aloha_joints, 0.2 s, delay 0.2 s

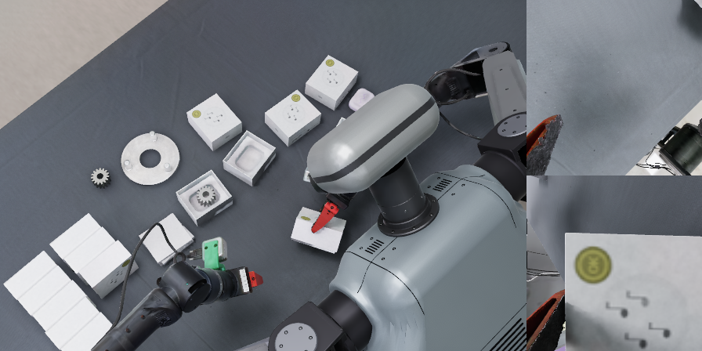R joints -2 133 -46 -39 -35 64, 229 -35 59, -4 80 -60, 33 -56 -76, 88. L joints -21 112 -28 19 63 -53, 218 204 132, -2 -42 -91, -51 -77 37, 91. Camera -81 399 1390, 32 -28 -90, -66 -75 0
[-0.364, 1.957, -0.487, 0.333, 1.107, -0.927, 0.99, -0.032, 2.320, -0.804, -0.674, -0.614, 1.116, 0.96]

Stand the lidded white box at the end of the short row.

[-0.364, 1.957, -0.487, 0.333, 1.107, -0.927, 1.00, -0.031, 2.313, -0.795, -0.677, -0.620, 1.119, 0.50]
